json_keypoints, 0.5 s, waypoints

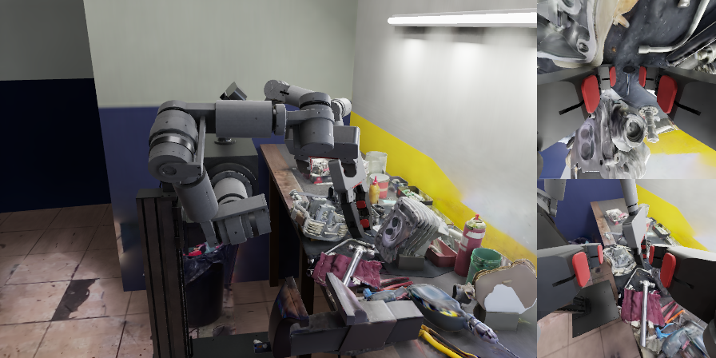R 375 -161 319, 31 76 -58, 92 -38 0, 106. L 561 -7 21, 23 -24 -94, 72 70 0, 59. Base. Head 0 45. Camera 27 -1324 724, 13 93 -34, 99 -14 0
{"right": {"points": [337.6, -251.5, 388.0, 316.5, -136.6, 319.2, 433.0, -184.6, 318.8]}, "left": {"points": [533.3, 21.6, 133.8, 589.7, 20.7, 20.6, 532.8, -34.9, 20.7]}, "base": [0.0, 0.0, 0.000], "head": [0.000, 0.786]}

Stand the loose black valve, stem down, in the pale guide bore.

{"right": {"points": [337.6, -251.4, 388.1, 316.5, -136.6, 319.1, 433.0, -184.6, 318.8]}, "left": {"points": [531.8, 19.7, 130.9, 573.2, 4.3, 17.8, 547.0, -21.6, 17.8]}}
